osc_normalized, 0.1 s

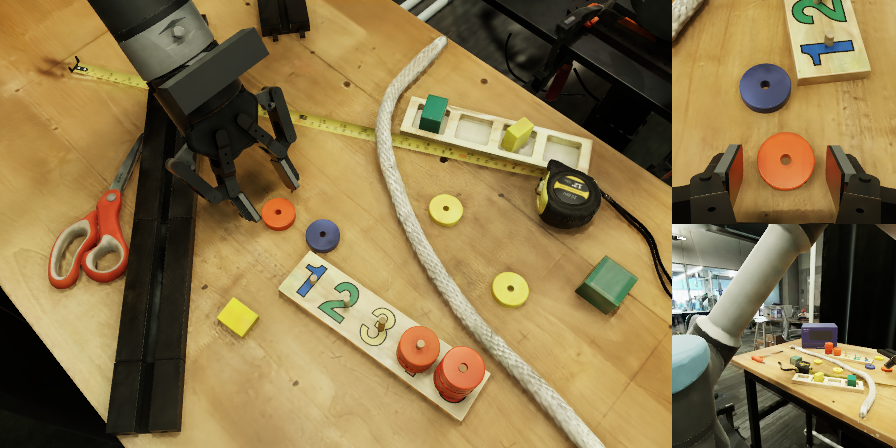R 641 -125 37, -4 61 -79, 100 7 0, 46. Camera 780 149 538, -30 -35 -89, -75 67 -1

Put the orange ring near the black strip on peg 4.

[-0.001, 0.006, -0.005, 0.000, 0.000, 0.000, -0.08]
